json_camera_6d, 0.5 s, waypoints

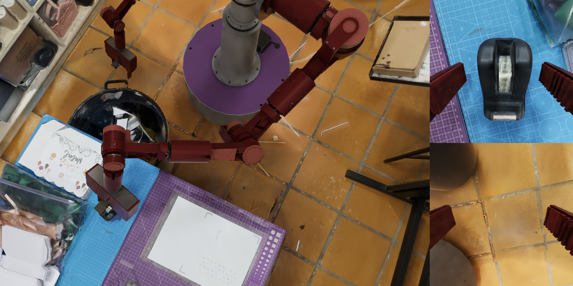R -467 -367 1622, -21 43 88, -77 -62 13, 92. L -320 199 998, -28 51 81, -76 -63 14, 81. Base. Camera 1062, 0 -22 -98
{"right": {"position": [-0.467, -0.367, 1.622], "rotation": [-0.602, 0.651, -0.463, -0.771, -0.624, 0.126], "gripper": 0.092}, "left": {"position": [-0.320, 0.199, 0.998], "rotation": [-0.585, 0.580, -0.567, -0.761, -0.634, 0.136], "gripper": 0.081}, "base": [0.000, 0.000, 0.000]}

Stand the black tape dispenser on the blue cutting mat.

{"right": {"position": [-0.467, -0.367, 1.622], "rotation": [-0.602, 0.650, -0.463, -0.771, -0.624, 0.126], "gripper": 0.092}, "left": {"position": [-0.313, 0.184, 0.974], "rotation": [-0.585, 0.580, -0.567, -0.761, -0.634, 0.137], "gripper": 0.080}, "base": [0.000, 0.000, -0.001]}
